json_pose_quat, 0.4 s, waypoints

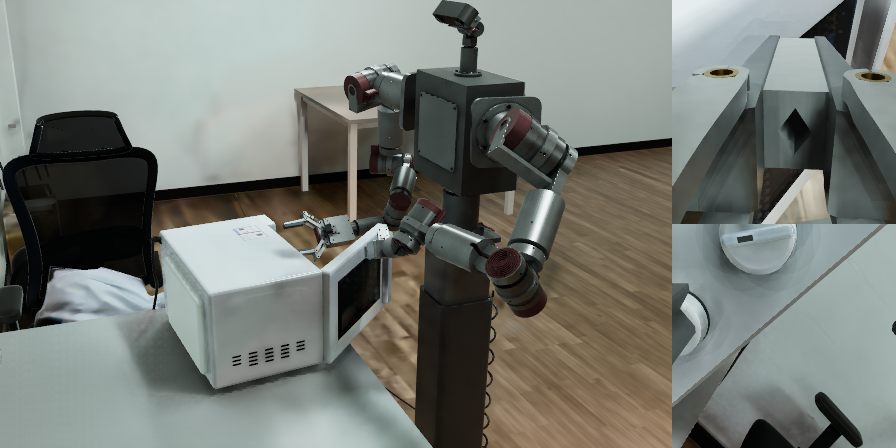R 362 -248 175, 99 12 1, 7 -65 75, 75. L 225 66 236, -17 -89 -43, -98 19 0, 0. Camera 941 1739 977, -32 -88 -34, -94 34 0
{"right": {"position": [0.362, -0.248, 0.175], "rotation": [0.254, 0.624, 0.329, 0.662], "gripper": 0.075}, "left": {"position": [0.225, 0.066, 0.236], "rotation": [0.413, 0.538, -0.652, 0.339], "gripper": 0.000}}

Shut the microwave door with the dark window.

{"right": {"position": [0.361, -0.250, 0.174], "rotation": [0.347, 0.571, 0.416, 0.617]}, "left": {"position": [0.236, 0.049, 0.233], "rotation": [0.403, 0.556, -0.636, 0.352]}}
